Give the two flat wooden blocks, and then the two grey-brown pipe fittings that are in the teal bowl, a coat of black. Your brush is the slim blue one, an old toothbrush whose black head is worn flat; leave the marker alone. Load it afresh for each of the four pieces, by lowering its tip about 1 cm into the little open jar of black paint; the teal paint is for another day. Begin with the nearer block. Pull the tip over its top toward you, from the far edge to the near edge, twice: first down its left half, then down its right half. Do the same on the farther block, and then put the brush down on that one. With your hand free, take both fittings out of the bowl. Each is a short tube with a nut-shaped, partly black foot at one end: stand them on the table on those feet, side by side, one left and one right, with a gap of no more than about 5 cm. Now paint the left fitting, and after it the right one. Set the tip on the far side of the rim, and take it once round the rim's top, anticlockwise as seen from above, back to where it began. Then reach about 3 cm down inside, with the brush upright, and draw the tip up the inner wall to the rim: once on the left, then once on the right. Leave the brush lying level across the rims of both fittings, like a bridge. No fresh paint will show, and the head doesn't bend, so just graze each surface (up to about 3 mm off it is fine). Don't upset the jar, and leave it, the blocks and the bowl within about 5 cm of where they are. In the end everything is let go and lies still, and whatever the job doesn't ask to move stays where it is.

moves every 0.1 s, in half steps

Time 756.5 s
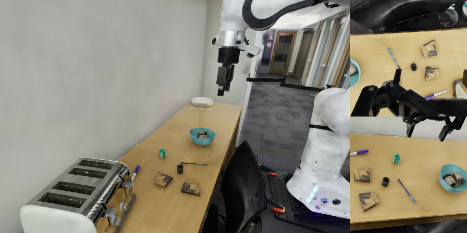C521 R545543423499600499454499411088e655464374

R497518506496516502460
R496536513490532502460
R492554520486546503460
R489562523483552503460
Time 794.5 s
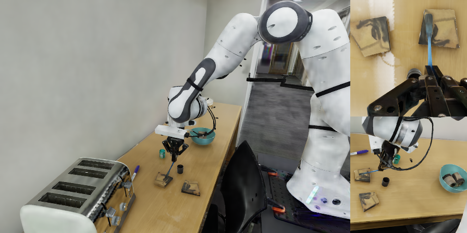C521 R499628435497599486409503541007e574481404

R482510502493500499493
R485508505
R490504504
R496502502
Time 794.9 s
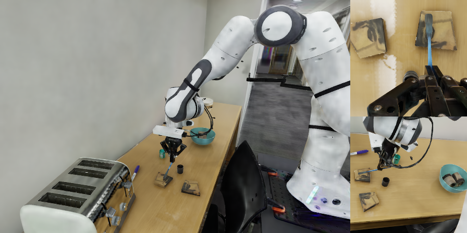C521 R497629436497599483409504541007e573483405

hold
R501496496
R503496497
R504496498
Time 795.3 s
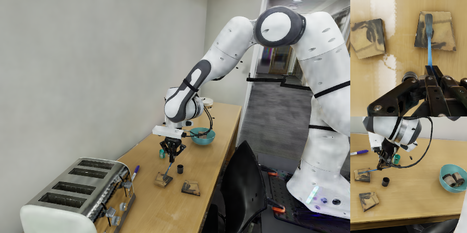C521 R497629436497598483409504540007e572483406

R504496498
R504496498
R504496498
R504496498
R504496498
R487506496489494506493
R469518492478488512493
R449536490465482516493
R431556495459478519493
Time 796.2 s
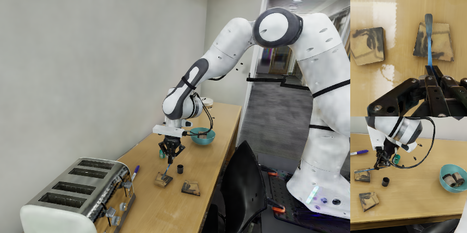C521 R494630433493596472406504535007e572485410

R418574499459478519493
R411588498459480519493
R428576500471486513493
R460550501483492509493
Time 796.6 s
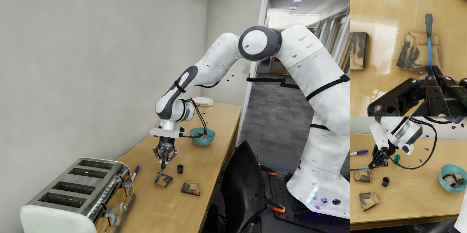C521 R486638432489589455403501526007e568496420

R492524500493496504493
R499522501
R493528507
R502526507
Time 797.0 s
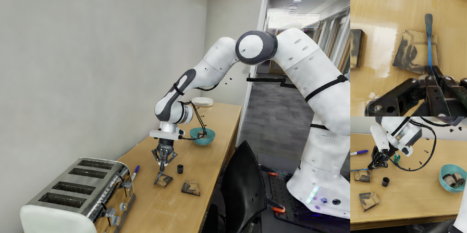C521 R485640432489588454403500525007e567499422

R509524508
R506522508497500500517
R504518507499500501517
R503516506499500501517
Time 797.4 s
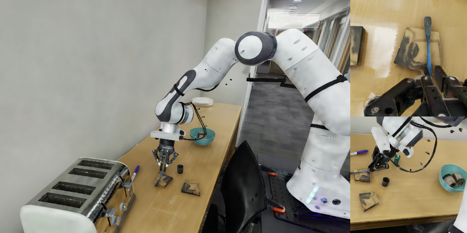C521 R486641433489588453403500524020e567499423

R501516501499500501508
R501516501
R501516501
R501516501
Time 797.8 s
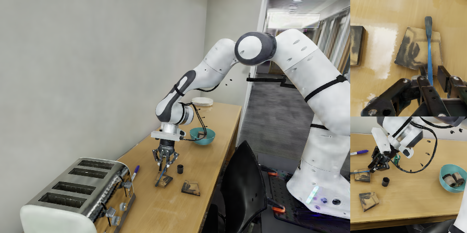C521 R486642433489587453403500524024e567500423

R500512503
R496508504
R493502504
R492500506
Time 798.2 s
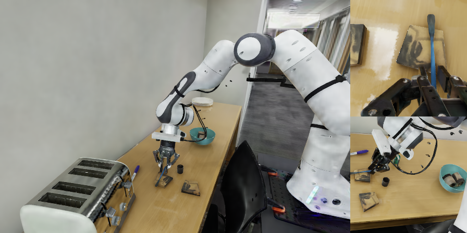C521 R487643433489587452403501524024e567500424

R507488501
R527478498
R537466522506500497540
R546454547511500497540
